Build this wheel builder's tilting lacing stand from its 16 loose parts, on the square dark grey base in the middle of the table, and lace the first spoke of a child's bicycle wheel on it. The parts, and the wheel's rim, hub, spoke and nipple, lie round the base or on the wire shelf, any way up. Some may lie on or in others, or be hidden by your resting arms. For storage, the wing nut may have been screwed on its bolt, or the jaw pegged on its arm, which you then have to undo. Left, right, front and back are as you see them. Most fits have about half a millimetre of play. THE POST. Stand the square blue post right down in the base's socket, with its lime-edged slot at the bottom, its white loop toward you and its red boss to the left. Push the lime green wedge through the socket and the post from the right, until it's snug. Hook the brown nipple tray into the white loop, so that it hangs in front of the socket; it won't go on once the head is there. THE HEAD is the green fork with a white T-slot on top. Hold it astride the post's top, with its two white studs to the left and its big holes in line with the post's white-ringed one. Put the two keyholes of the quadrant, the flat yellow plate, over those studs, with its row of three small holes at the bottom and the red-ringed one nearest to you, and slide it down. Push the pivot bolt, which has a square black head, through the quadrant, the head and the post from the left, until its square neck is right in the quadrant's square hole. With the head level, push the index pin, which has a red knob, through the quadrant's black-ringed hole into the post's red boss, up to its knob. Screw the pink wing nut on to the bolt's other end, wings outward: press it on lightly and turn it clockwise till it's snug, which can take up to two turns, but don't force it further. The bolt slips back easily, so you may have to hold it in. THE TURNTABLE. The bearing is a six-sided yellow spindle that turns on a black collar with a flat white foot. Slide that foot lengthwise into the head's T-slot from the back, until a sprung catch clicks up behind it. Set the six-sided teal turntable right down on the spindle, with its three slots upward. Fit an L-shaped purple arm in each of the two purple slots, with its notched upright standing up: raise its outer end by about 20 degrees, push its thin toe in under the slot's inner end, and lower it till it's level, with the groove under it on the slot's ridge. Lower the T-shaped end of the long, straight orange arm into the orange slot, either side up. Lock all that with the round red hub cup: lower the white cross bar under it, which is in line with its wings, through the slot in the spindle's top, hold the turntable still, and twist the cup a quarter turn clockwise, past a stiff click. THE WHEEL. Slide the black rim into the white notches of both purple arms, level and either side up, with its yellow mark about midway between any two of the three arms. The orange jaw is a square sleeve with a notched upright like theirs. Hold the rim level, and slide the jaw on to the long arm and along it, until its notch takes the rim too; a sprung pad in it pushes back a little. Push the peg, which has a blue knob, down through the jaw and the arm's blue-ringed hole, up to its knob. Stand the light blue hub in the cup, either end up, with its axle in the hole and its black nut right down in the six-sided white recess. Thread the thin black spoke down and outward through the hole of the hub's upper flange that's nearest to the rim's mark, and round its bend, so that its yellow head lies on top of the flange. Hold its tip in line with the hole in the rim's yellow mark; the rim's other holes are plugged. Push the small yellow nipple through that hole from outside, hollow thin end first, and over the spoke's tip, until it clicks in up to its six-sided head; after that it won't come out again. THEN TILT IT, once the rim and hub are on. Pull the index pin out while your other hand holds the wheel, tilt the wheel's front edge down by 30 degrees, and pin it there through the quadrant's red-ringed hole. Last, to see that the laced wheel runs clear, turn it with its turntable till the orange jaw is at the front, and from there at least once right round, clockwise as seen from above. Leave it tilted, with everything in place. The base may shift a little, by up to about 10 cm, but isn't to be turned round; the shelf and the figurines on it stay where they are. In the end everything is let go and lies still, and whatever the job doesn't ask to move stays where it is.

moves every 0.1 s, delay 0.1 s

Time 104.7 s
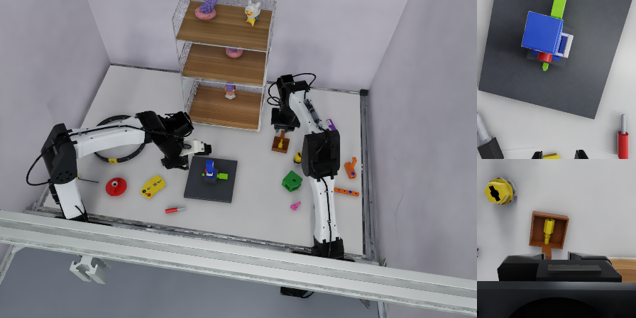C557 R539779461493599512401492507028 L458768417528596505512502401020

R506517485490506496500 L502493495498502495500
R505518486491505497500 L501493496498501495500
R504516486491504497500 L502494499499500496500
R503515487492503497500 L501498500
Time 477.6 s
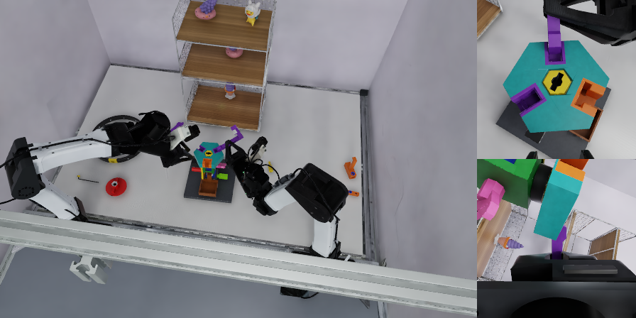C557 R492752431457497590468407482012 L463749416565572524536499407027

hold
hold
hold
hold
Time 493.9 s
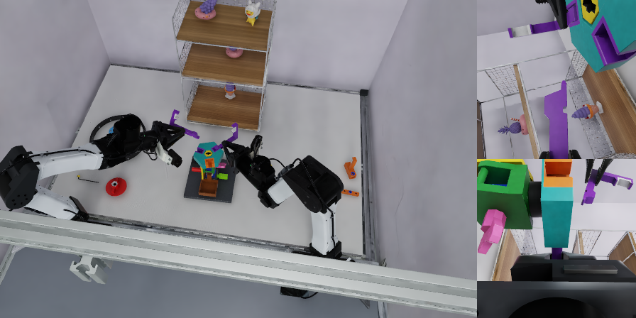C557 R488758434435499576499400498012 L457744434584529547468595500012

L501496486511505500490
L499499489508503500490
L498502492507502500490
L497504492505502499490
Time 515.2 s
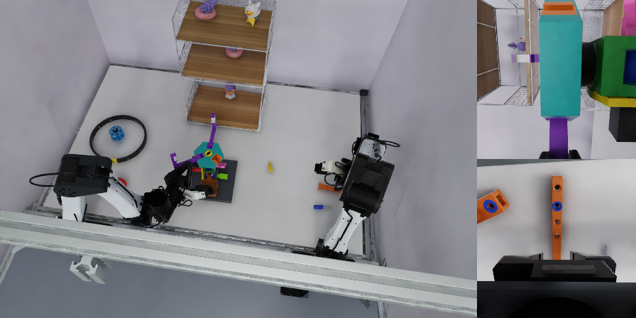C557 R586791411475597505480500402033 L462758414537498593501600502012

R501506504
R500511506502501499500
R500514507
R499516504
R496518499
R495518495
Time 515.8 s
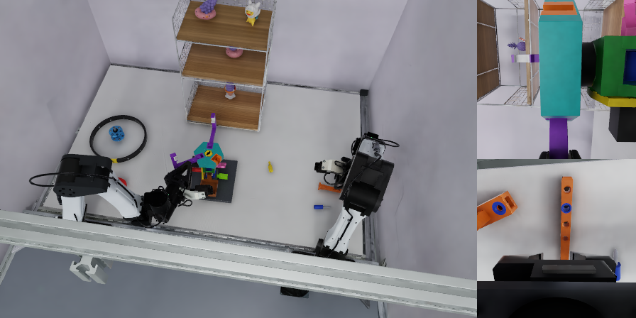C557 R586792414476597508479503402033 L462758414537498593501600502012

R495517495
R496516495
R496516495498499501500
R496514495
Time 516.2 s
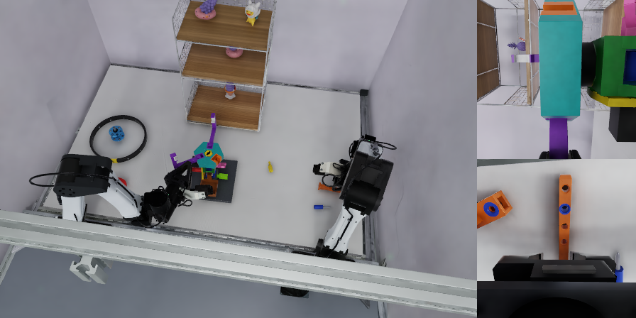C557 R586795413476597508478503402033 L462758414537498593501600502012

R496511495
R497509495
R497508495
R497508494
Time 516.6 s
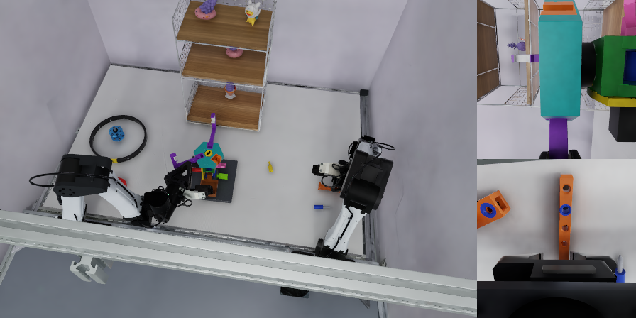C557 R585797414476597508479503402033 L461758414537498593501600502012

R497508494
R497507495
R498504498
hold
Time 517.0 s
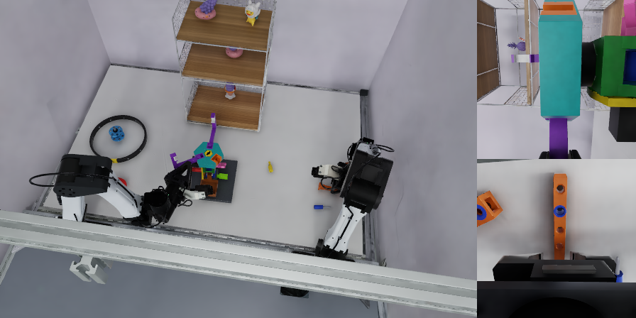C557 R585798412475597506479501402033 L461758414537498593501600502012

hold
hold
hold
hold
R500500499500500500467
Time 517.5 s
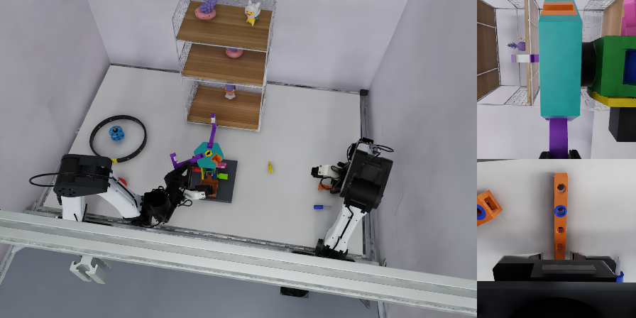C557 R585799412475597507479501402033 L461758414537498593501600502012

R500499499500500500467
R500499499500500500482
R500499500500500500490
R500499500500500500490
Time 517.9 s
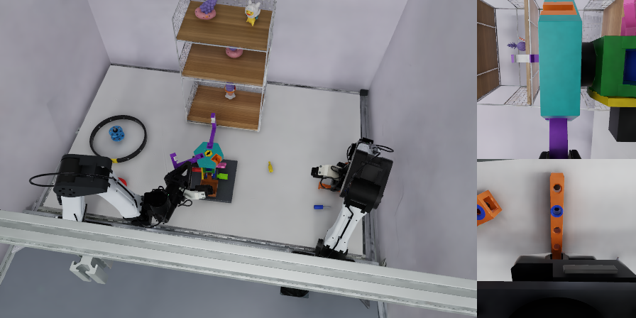C557 R585799412475597506479501402011 L461758414537498593501600502012

R500499500500500500490
R499499496498501500490 L498500500499498500518
R497499493497501501490 L496501501499497499518
R495484493495503501490 L495503489497497497516
R493469493494505501490 L495504476495498494500
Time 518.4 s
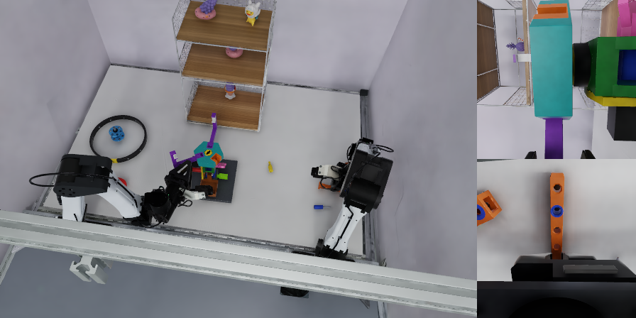C557 R584799412475597506479501402012 L461759414537499593500600501028

R493463494494505501490 L495504471495498493500
R489456510497507498490 L502503475493499490500
R484457519499509496490 L507501483491498486500
R479461523498510496490 L513500487489499484500
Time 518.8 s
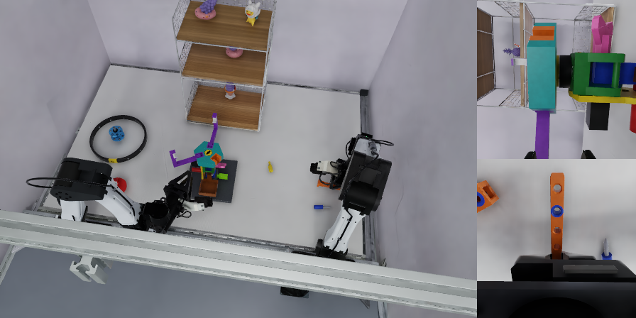C557 R581791412475597502476496403012 L462762405540502592503600497029

R474464523498510496490 L519495487489499481500
R474465522498511496490 L521492485488499480500
R473468521498511496490 L520492485489499481500
R470470518498511496490 L518491486489498481500
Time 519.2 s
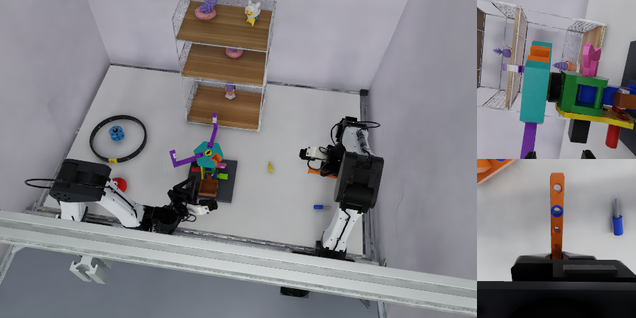C557 R572782420478598503472497404012 L468763401542506591516598487029

R468472515498511497490 L516490488489498480500
R469474513498511497490 L515489489490497480500
R468474512498511497490 L511488494490497480500
R467474511499511497490 L508487498491497480500
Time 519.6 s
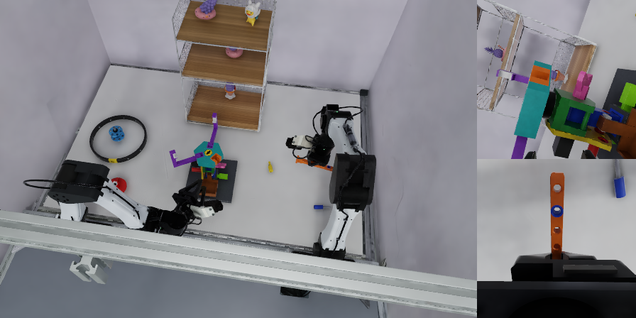C557 R561775425481598504467498406012 L473762397544508589530592477029

R467474510499511497490 L505488502491496480500
R466474508500511498490 L503486505491496479500
R466475507500512498490 L503483508491496478500
R466476506501512498490 L503482509491497478500
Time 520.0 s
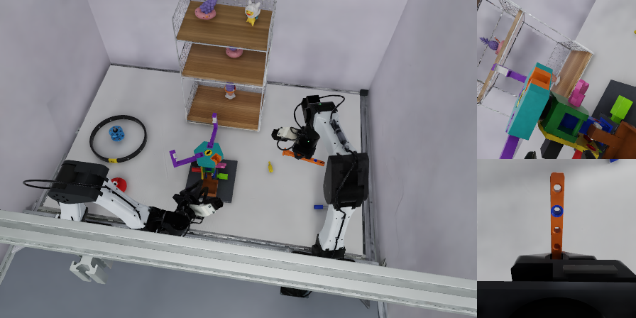C557 R549768427483598506462499407012 L474762397544509589543585470029

R463477504501511499490 L502481512491497478500
R462479502501511499490 L501479514491497477500
R462480502502511499490 L500477514491497476500
R462481500502512500490 L499477514491496476500
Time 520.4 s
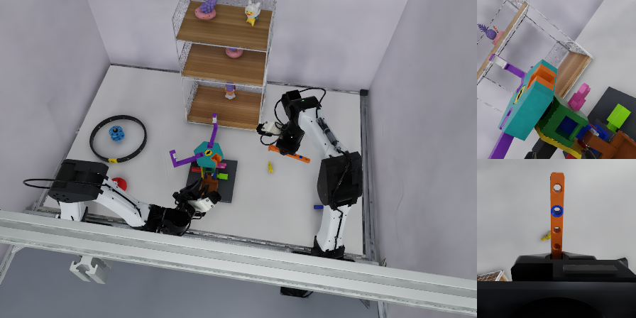C557 R536762427484599507457500410012 L474761400544509590554577466029

R461481498503512500490 L497478514492496477500
R462481497503512501490 L496479514492496478500
R462481496503511501490 L497481511495497483500
R462481495503511501490 L497483508497498488500
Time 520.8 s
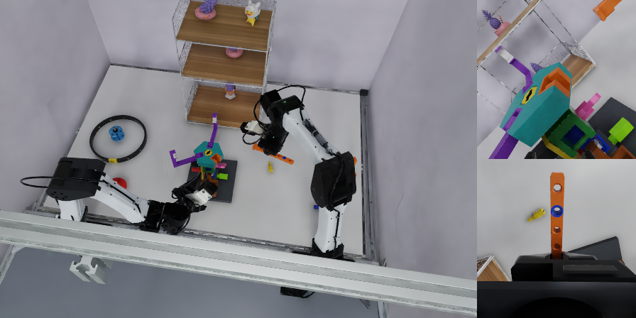C557 R522758424484598509453500412012 L473759403542509590566566463029

R463481494503511502490 L498486505499498492500
R463481491503511502490 L498488504499499494500
R463481490504511503490 L498487504499498494500
R463480490504510503490 L498487504499498494500
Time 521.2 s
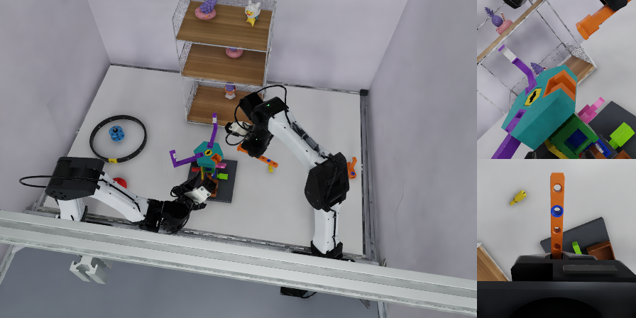C557 R509754419483598511448500414012 L473758403542508590568563462029

R464482490504509504490 L498487504499498494500
R468485491504508504490 L498488504499498494500
R474488493504507503490 L498491503499499495500
R479489496504507503490 L499495502500499497500
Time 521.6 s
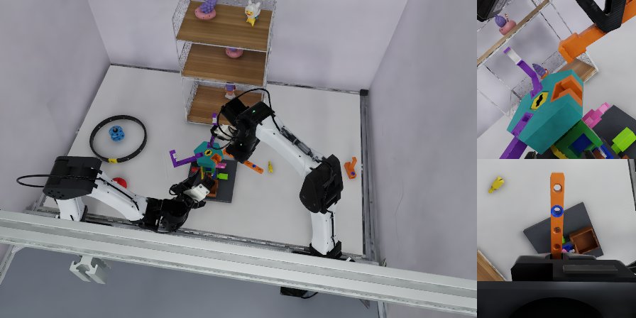C557 R498751413481598512445500416012 L473756404542508590570561462029

R481488500505506503490 L500498501
R485488503504506503490
R488492505504504503490
R491496505504504503490
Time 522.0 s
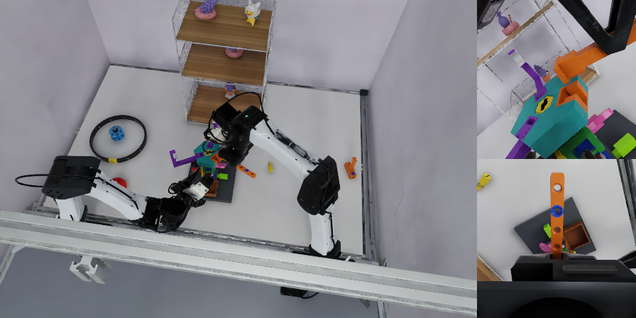C557 R493751410481597513443500418012 L473754404542507590572558462029

R493499504504503502490
R493501504504502502490
R492501503504502502490 L500502500
R492500504505502503490 L500502500
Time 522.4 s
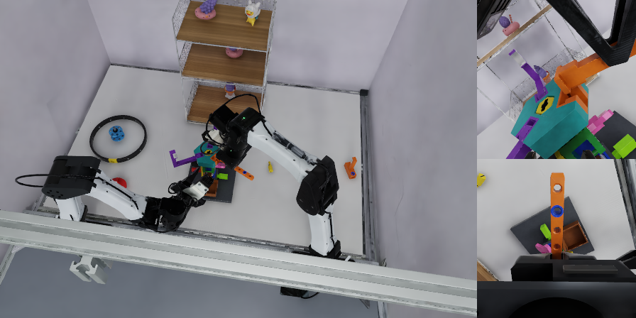C557 R492752409481597512443499418012 L473754404542506590572558462029

R493497506505502503490 L500502500
R495495507505502503490 L500502500
R496491508505502503490 L500502500
R497491508505502503490 L500502500
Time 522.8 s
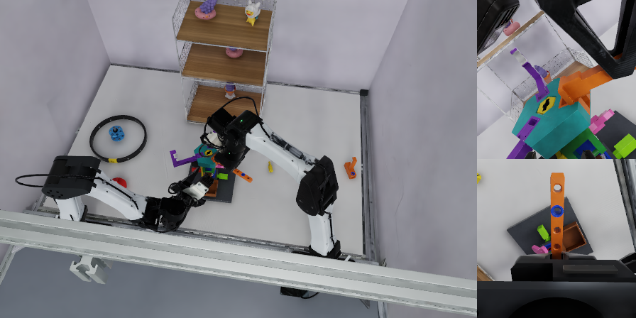C557 R491754408481598512443499418012 L473754404542506591572558463029

R497491507505502503490 L500502500
R497491507505502503490 L500502500
R498492507504502503490 L500502500
R499492505504501502490 L500502500
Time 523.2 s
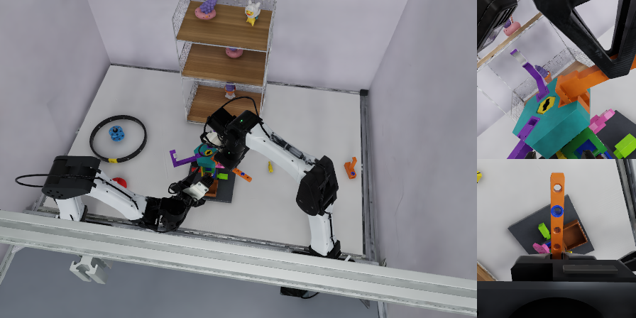C557 R491754409481597513442500418012 L473754404542506591572558463029

R500493503503501502490 L500502500
R500494501
R500495500
hold
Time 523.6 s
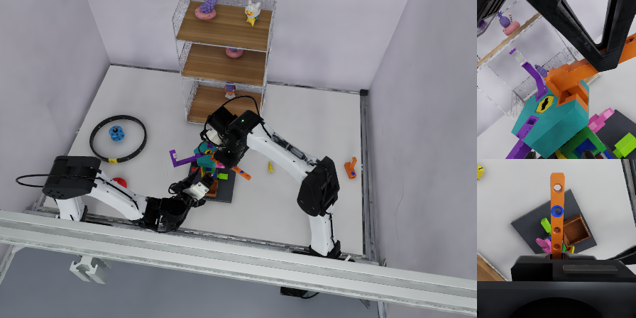C557 R490752410479596517441501419012 L473755404542506591572559463029

R500502499
R500503499
R500503499
R500503499
R500503499
R500503499
R500503500
R500502500
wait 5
R503501497496503495490
R506501493492506491490
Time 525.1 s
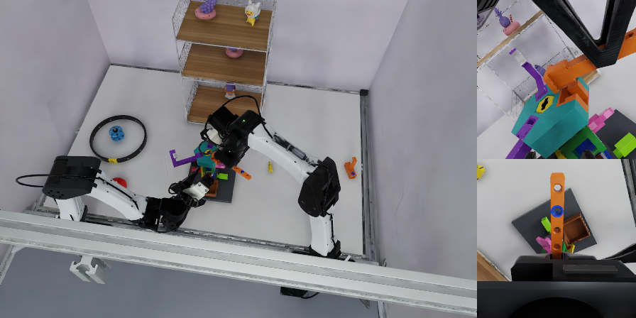C557 R491751410479596517441501419012 L473755404542506591572559463029

R503498496492507491490
R500495498494506492490
R501493499496505494490
R501496499498503496490
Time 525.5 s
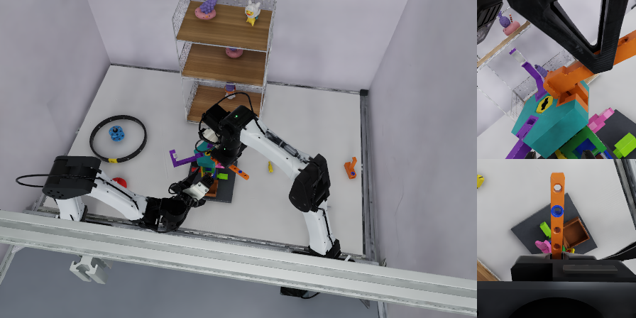C557 R489752410485598512437500422012 L473755404542506591572559463029

R501500500500501498490
R502501500
R502504499
R503506499
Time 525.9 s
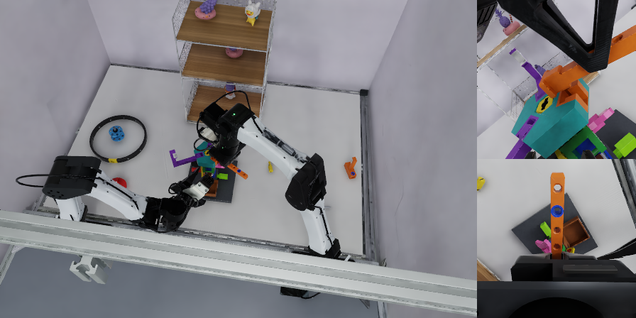C557 R489751410487598512436501423012 L473755404542506591572559463029

R502506499
hold
R500494501
R501494500
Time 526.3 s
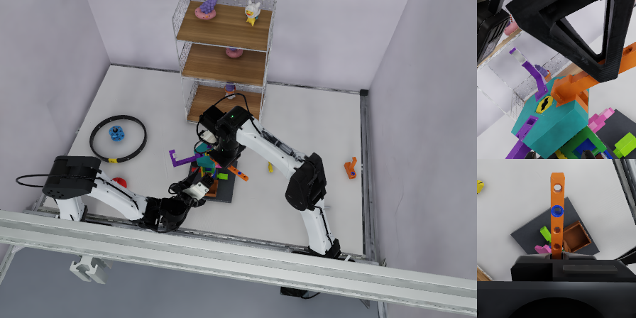C557 R489754410489599510436501423012 L473755405542507591572559463029

R501494500
R501494500
R501493500
R501493500
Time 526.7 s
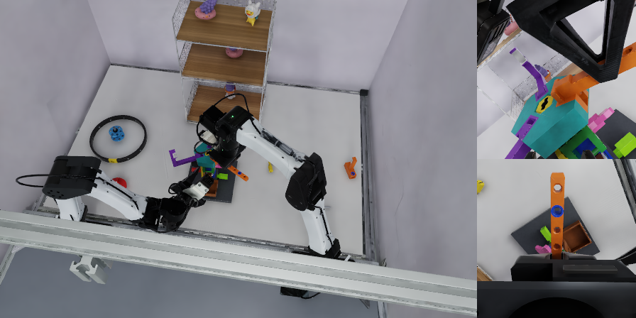C557 R489754410489599511436501423012 L473755405542507591572559463029

R500495500
hold
hold
hold
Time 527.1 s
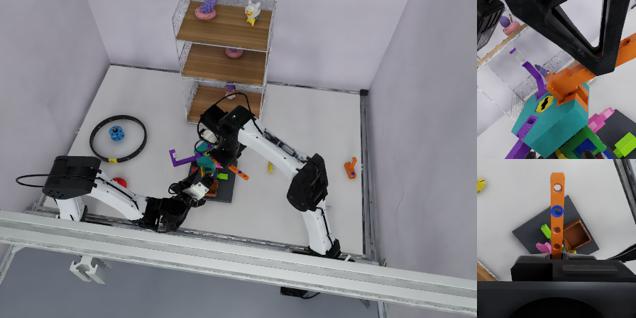C557 R489753410487598512436501423012 L473755405542507591572559463029

hold
R500501500499501500490
R499501500
R499502500
R499504500
R499505500
R499506500
R499508500
R499510499
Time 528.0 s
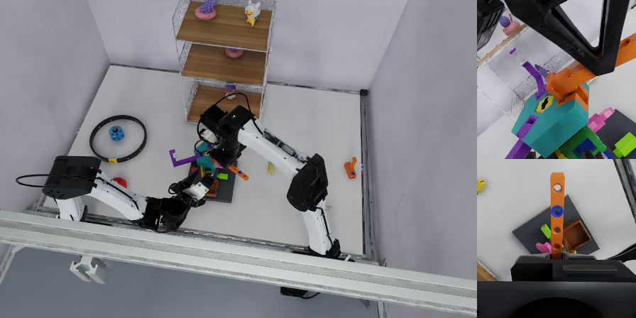C557 R489753410487598512436501423012 L473755405542507591572559463029

R500512499
R500511498
R500507498
R500503499
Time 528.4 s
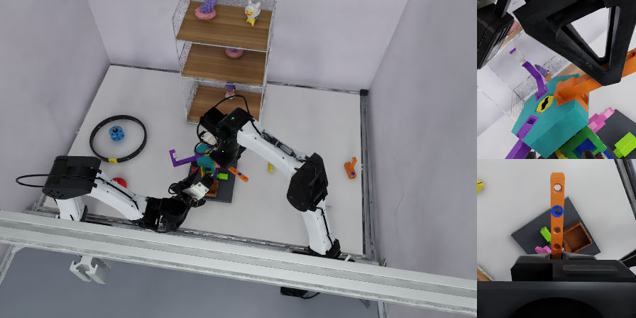C557 R490756410489599511436501423012 L473755405542507591572559463029

hold
hold
hold
hold
